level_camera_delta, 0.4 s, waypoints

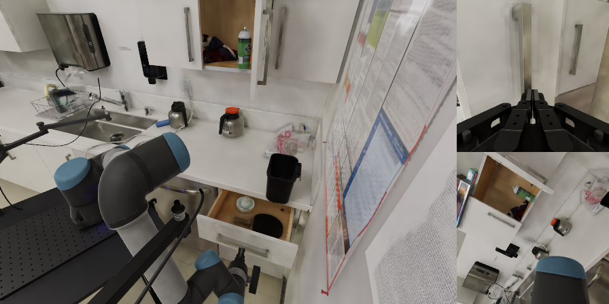R 55 878 502, 17 49 85, -17 87 -46, 1. Camera 770, 0 57 82, 100 0 0

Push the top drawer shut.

R513497535500500500499
